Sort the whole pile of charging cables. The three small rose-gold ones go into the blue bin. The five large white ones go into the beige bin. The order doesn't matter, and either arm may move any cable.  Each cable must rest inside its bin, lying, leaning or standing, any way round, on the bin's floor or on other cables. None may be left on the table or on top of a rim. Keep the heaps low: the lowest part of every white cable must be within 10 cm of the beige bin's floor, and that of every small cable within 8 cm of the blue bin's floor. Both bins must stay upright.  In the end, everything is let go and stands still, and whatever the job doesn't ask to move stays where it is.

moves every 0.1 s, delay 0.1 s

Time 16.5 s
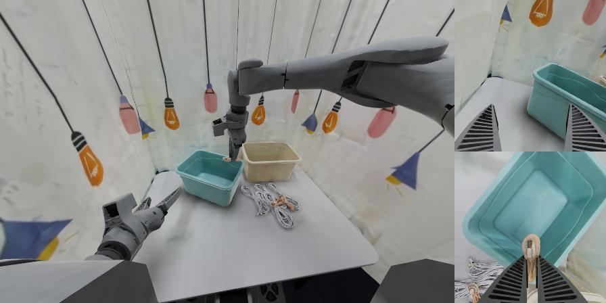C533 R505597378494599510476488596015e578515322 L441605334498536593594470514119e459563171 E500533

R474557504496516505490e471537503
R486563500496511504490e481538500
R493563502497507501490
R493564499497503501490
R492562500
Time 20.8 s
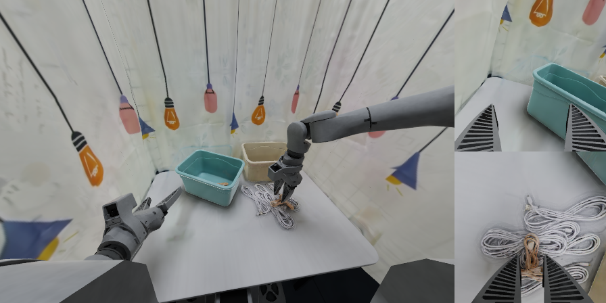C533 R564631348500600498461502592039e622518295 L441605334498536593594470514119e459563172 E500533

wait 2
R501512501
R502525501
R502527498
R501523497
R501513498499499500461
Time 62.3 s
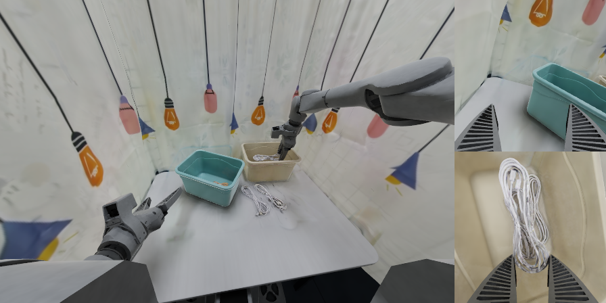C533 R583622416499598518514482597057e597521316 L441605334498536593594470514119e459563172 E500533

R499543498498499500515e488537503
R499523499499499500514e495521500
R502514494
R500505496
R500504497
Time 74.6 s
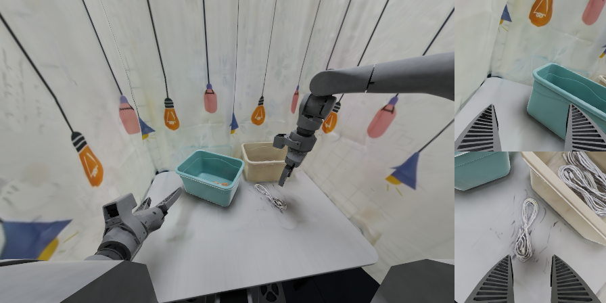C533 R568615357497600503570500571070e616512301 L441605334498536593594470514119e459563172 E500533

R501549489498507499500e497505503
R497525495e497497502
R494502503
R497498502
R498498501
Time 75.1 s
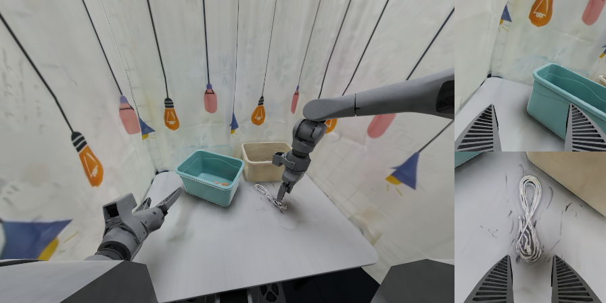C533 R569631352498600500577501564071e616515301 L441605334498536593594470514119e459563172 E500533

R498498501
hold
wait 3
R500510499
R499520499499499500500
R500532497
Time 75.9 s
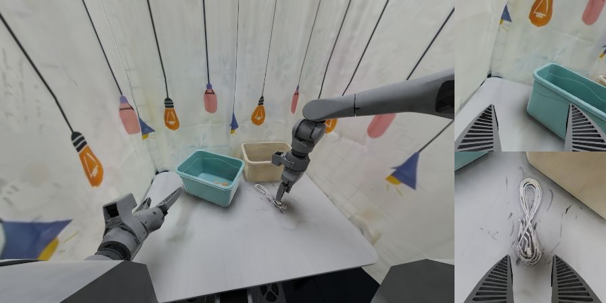C533 R569633353498600501577501564071e616516302 L441605334498536593594470514119e459563172 E500533

R500539497499499500500
R501532496
R501522496
R501511498500500500460e498501502
R501505498500500500460e499497501
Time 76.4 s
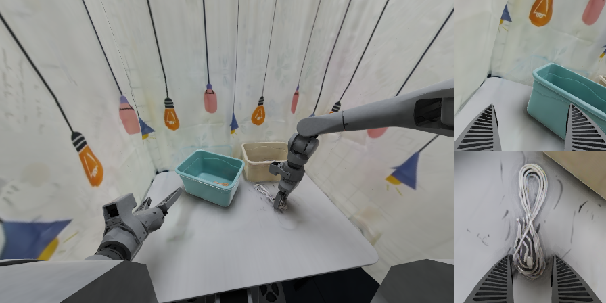C533 R569646352498600500576502565062e615522303 L441605334498536593594470514119e459563172 E500533

R500500500500500500460 B500500500
R500500500500500500460
R501500501500500500460
R501500500500500500460
hold
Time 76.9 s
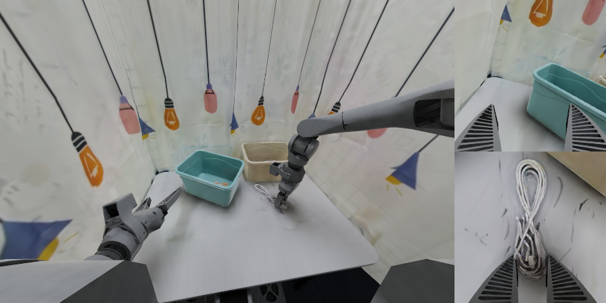C533 R569646352498600500576502565051e615522303 L441605334498536593594470514119e459563172 E500533

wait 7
R500489499
R500478498
R499460497501499500490
R500448496501497500490
R500441499503493501490
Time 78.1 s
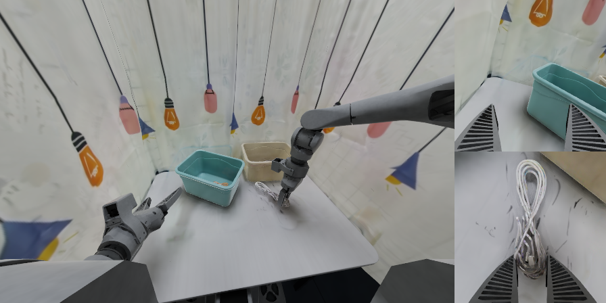C533 R570636350499600499575501566051e617517301 L441605334498536593594470514119e459563172 E500533

R500441500503490501490
R502452503503490500490e503470489
R502463505503492500490e500472492
R499477507503495500490
R499491503
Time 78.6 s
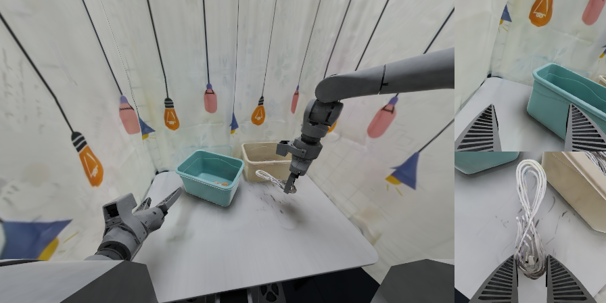C533 R570613350498600503564499577051e619506296 L441605334498536593594470514119e459563172 E500533

hold
hold
hold
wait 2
R501486503500498500490
R502472506501496500490
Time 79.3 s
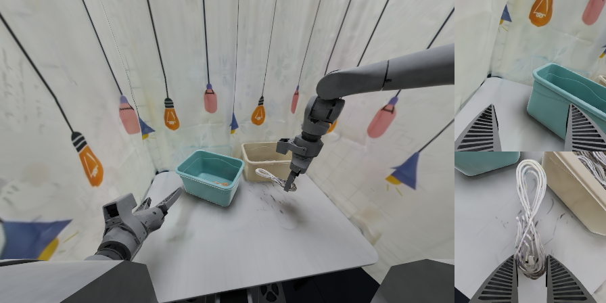C533 R570611350498600504563498578051e619503296 L441605334498536593594470514119e459563172 E500533

R503465528503491499490
R506467545504487499490e488476504
R506478554505484499490e486478506
R504484563507481499490
R504493562506479499490
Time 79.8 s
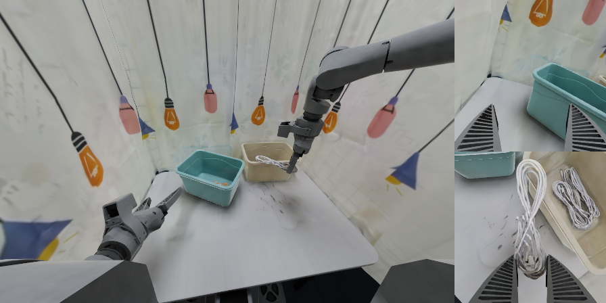C533 R574599369499600509545492589051e615497297 L441605334498536593594470514119e459563172 E500533

R505498561505479498490
R506504559505480497490
R506507559505480497490e486523522
R506518556503482497490e485533524
R505530552502484498490
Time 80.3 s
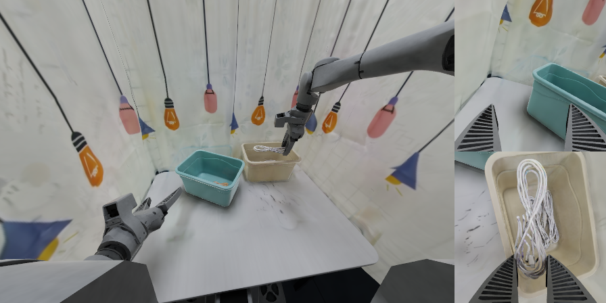C533 R579597401500598520510480597051e608501305 L441605334498536593594470514119e459563172 E500533

R503546541502489498490
R501555533502493499490
R500561521500496500490
R499564512
R497551506499499500515
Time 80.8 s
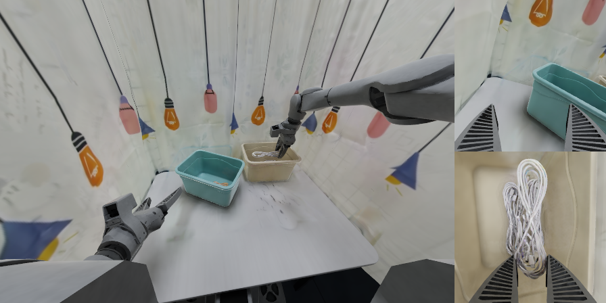C533 R582619420499597524496476597051e598520316 L441605334498536593594470514119e459563172 E500533

R496538502499499500515
R496520501499500500514
R497509499e497511500
R497503499
R501504497
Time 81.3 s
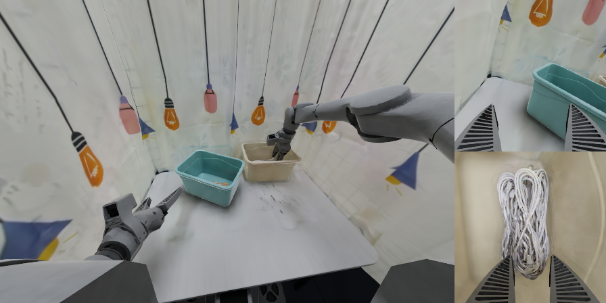C533 R581630422500597523495477597064e593531318 L441605334498536593594470514119e459563172 E500533

R500503498
R499502499
R499502499
hold
hold
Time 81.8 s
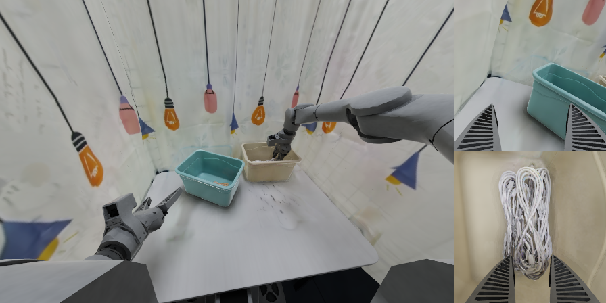C533 R581631421499597522496478597064e594530317 L441605334498536593594470514119e459563172 E500533

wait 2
R500485496
R500470492
R504448489
R504436485
R504430483
R504430482
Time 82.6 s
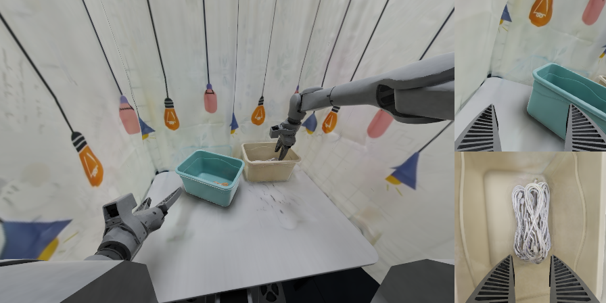C533 R580612414499598521495479598064e602517313 L441605334498536593594470514119e459563172 E500533

R504442485e518472482
R504453488e514480485
R503475493
R502489500
R502497501
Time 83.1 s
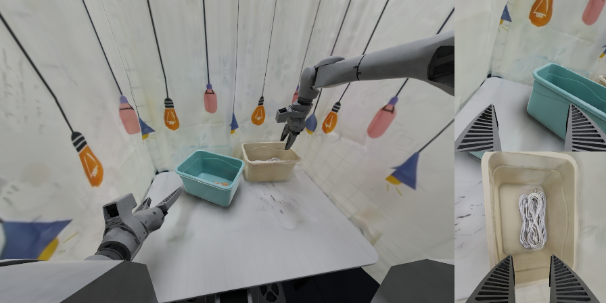C533 R581591407499598522496478597064e608505307 L441605334498536593594470514119e459563172 E500533

R502498501
R502498501
R502498501
R501499500
R501499500
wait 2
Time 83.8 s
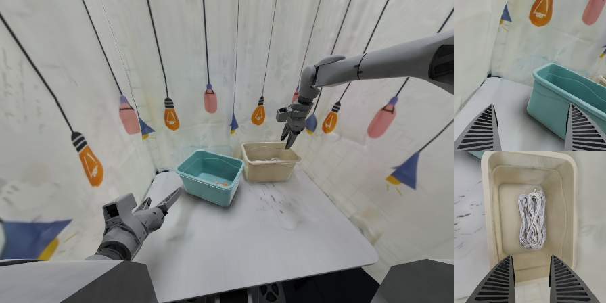C533 R581591407499598522496478597064e608505307 L441605334498536593594470514119e459563172 E500533

hold
hold
hold
hold
hold
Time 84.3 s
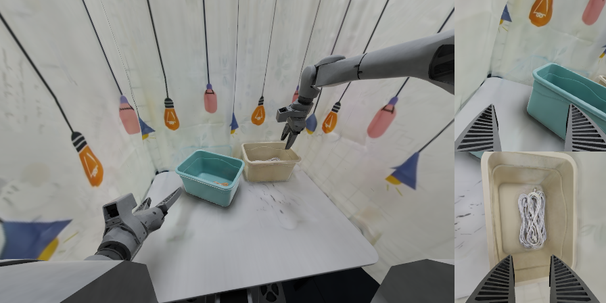C533 R581591407499598522496478597064e608505307 L441605334498536593594470514119e459563172 E500533

hold
hold
hold
hold
hold
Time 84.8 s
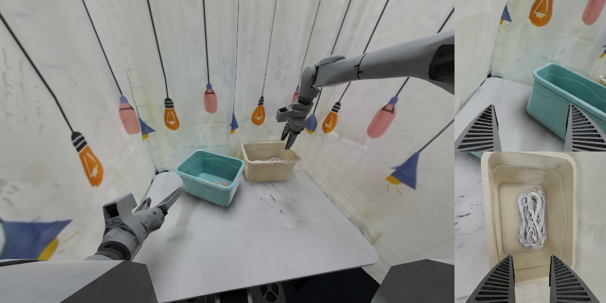C533 R581591407499598522496478597064e608505307 L441605334498536593594470514119e459563172 E500533

done
